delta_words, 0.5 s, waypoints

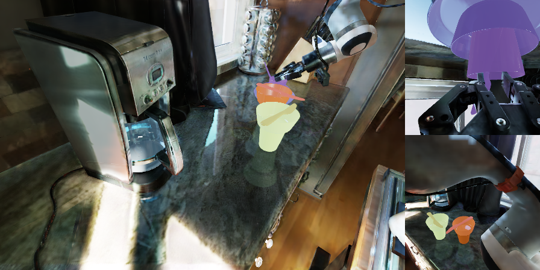R 338 324 849, -82 55 17, -20 0 -98, 27. Camera 420, 1 61 79, 100 -1 0

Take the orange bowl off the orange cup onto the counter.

R left 60 up 158 near 55 tipnear 16 cw 11 tipright 25 open 1
